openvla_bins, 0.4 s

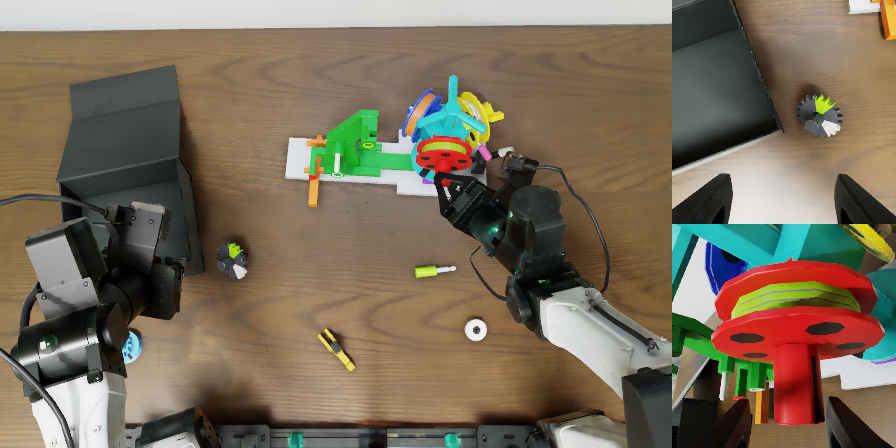R 166 -61 837, -45 -60 66, 65 28 70, 35. L -226 52 734, 11 -26 96, 99 15 -7, 48. Camera 915, -2 -33 -94

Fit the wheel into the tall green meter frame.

150 145 110 128 147 121 100 122 133 134 119 120 140 134
